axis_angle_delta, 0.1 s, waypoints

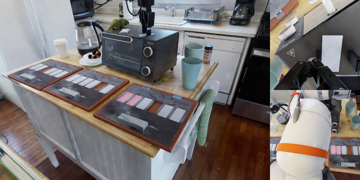R 731 -161 220, 1 -1 -100, 65 76 0, 54. Camera 1 -567 410, 71 47 -52, 54 -84 -3

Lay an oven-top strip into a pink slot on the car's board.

position: -0.2 -0.3 0.0; rotation: 0.35 0.42 -0.84 1.5; gripper: 5.3
